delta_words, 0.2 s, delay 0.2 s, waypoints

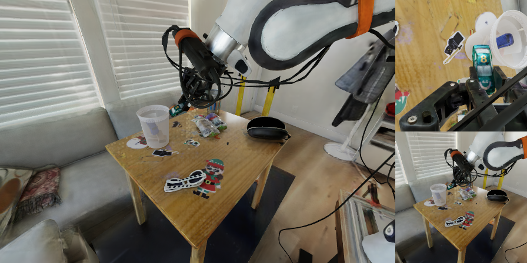R -39 181 452, -53 83 17, -45 -45 77, 26. Camera 376, 0 52 85, 100 -1 0

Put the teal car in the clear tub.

R left 65 up 33 away 51 tipaway 15 ccw 12 tipright 12 close 26
